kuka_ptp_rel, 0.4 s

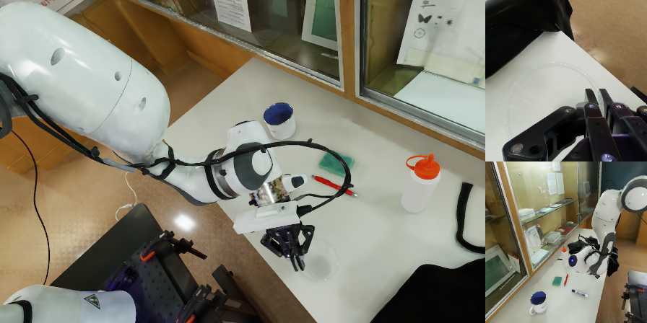R joints -3 39 -8 -125 -52 131 -7, 409 -213 63, -35 -61 -71, -72 66 -21, 9. Camera 380 -383 700, 17 61 -77, 70 -63 -34

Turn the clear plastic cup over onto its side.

PTP_REL {A1 -1.56, A2 -3.40, A3 0.93, A4 -1.29, A5 -0.14, A6 -1.41, A7 -12.11}
GRIP(0.4)
